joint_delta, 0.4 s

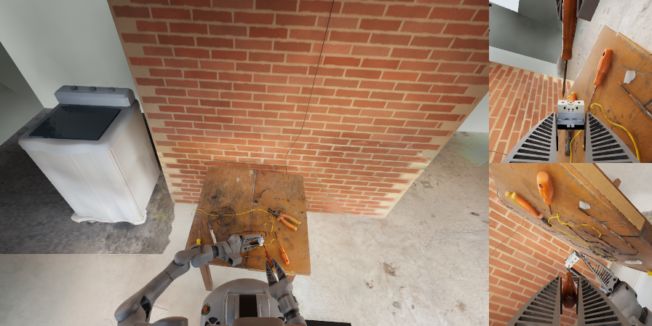R joints -133 -11 -10 -141 149 0 0, 373 -104 146, 94 26 -21, -33 83 -45, 22. L joints 52 52 46 -99 32 -29 -10, 502 -52 111, 39 -87 -30, -35 16 -92, 40. Camera -93 46 1293, 70 -2 -71, -1 -100 2

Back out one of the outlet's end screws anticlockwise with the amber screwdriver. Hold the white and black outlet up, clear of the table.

R500500500500500500500490 L498499499495383531417490
